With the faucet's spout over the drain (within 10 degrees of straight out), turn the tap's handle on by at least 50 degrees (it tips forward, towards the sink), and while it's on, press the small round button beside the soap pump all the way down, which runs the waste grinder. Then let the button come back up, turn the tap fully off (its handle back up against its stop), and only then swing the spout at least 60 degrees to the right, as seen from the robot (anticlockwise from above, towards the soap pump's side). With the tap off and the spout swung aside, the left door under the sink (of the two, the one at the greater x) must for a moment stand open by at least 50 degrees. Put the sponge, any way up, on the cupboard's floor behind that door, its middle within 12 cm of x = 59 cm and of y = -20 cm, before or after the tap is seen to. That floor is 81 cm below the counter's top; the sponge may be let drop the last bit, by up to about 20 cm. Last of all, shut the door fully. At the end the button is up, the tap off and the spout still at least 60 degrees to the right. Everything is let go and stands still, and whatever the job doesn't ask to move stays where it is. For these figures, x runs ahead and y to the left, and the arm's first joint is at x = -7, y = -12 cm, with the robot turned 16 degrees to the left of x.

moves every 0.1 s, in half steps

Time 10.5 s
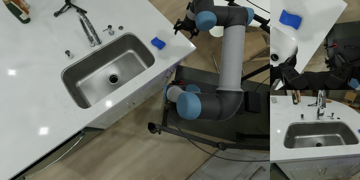C572 R574672396498600502593502464085

R464508514496508505500
R429516528492516510500
R385526545488524515500
R369528549486526518500
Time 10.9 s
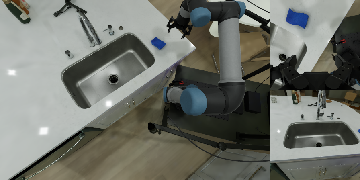C572 R560675402492600498589506455085

R356532553484528518500
R357532551484528518500
R357532551485528516500
R357530551484528518500
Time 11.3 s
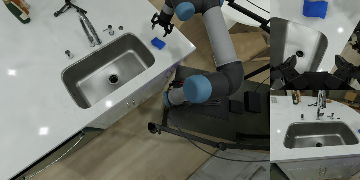C572 R534681412480598491578510439085

R357532551484530518500
R357532551483530517500
R357532551483528515500
R357532551483528515500
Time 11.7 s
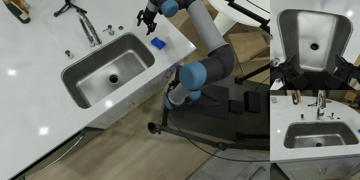C572 R508686421468594486564511424085

R358532549485528516500
R358534549485528516500
R356534548485526516500
R356536548485528516500
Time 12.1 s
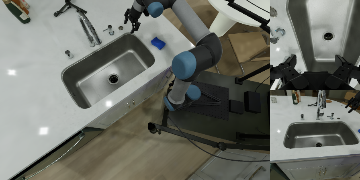C572 R482692431456588485549510413085

R357536547485528516500
R358538545483528515500
R358542543484524513500
R358546543486524514500
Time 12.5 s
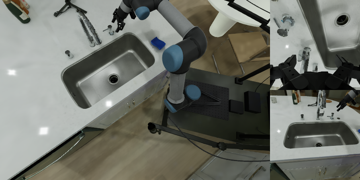C572 R459697439446583485534506406085

R358552538489522513500
R359558535489522513500
R373566523490516509500
R385570515491510505500
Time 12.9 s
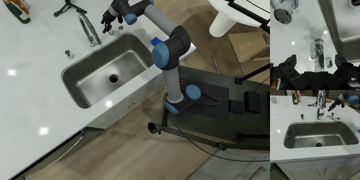C572 R432708446437577488520501402085

R416560506495504502500
R441548502
R475528499
R488514497
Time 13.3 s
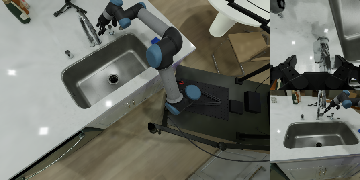C572 R422715447437576488519500402085

R499506497
R499506497
R499506497
R499506497
R499504497
R501504498
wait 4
R486510486
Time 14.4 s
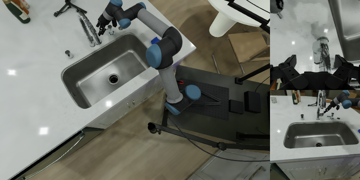C572 R422716446437576488519500402085

R474522474
R466526461
R471524459
R492508454
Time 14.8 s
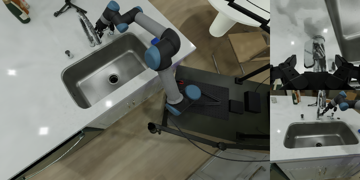C572 R417720440437577487519499402085

R514494454
R529486453
R531488454
R528496457
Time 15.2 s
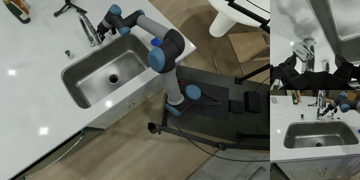C572 R421720432437577487519499402085

R526500461
R514498475
R505494487
R497492497
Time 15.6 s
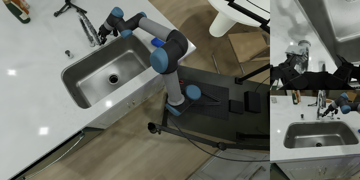C572 R424721428437577487519499402085

R499492497
R499492497
R499494497
R499496497
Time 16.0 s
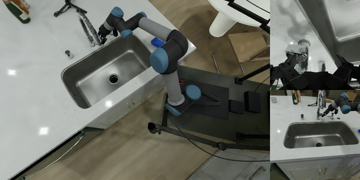C572 R424720428437577487519499402085

hold
hold
hold
hold
R525474514500502500460
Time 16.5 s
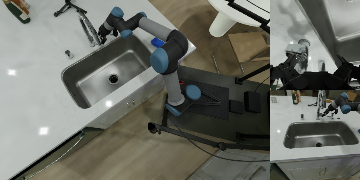C572 R424720428437577488519500402084

R549450528498504499460
R583448563491516496460
R597468586486528492460
R608488607482536491460
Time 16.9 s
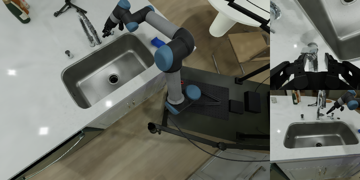C572 R438712439438578490507493400035

R607500609482538491462
R601516615480540492476
R596524617480540492491
R581544620480540492500
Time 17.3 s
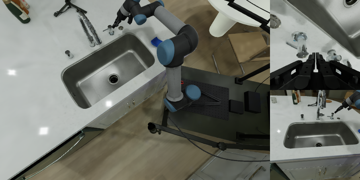C572 R456715459440580495482481403004

R574560624480540492500
R553578611481534495500
R540586600484528496496
R516578562491516496514
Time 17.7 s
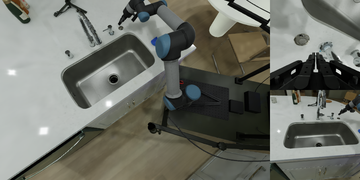C572 R465728478442581498463472412003

R502562538497510497500
R497534514
R499518508500502500490
R502510505498500499486
